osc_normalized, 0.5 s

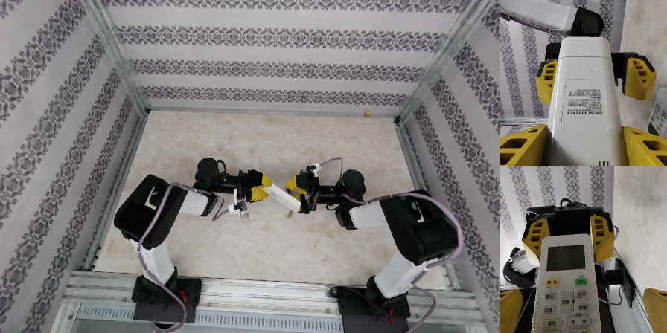R 267 -47 161, -1 100 -2, -7 -2 -100, 91. L 277 18 176, -6 -100 -1, -1 1 -100, 53. Camera -88 45 872, 53 3 -85, 5 -100 -1

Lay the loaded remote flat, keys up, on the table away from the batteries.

[-0.067, 0.046, -0.001, -0.005, 0.001, -0.002, -0.98, 0.004, -0.001, 0.001, 0.000, -0.002, 0.004, 0.18]
